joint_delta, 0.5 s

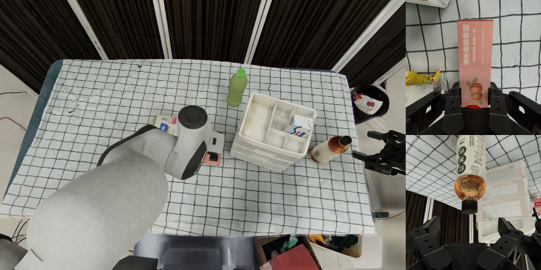R joints -13 16 -29 -120 68 108 4, 535 -480 223, 52 62 -59, -76 64 0, 85. L joints -37 19 13 -131 -8 149 32, 487 34 74, 0 0 -100, -100 8 0, 31. Camera 261 -10 861, 36 3 -93, 10 -99 0

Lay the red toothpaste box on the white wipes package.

R500500500500500500500501 L552487523572516410563469
